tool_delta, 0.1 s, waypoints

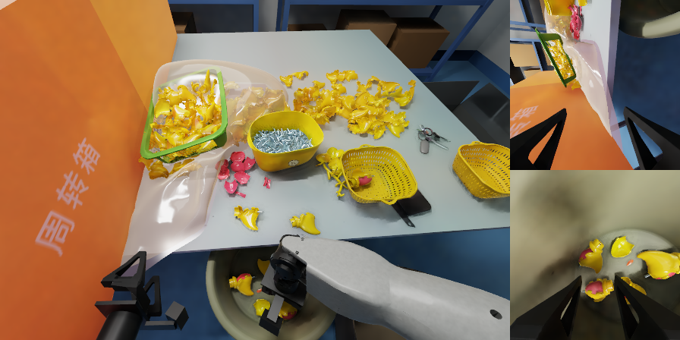R 81 630 34, 3 96 -28, -89 15 43, 52. L -224 476 72, -1 38 92, 1 92 -38, 89. Camera 520, 1 82 57, 100 -1 0

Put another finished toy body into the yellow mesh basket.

R503487505492508522513 L498502500
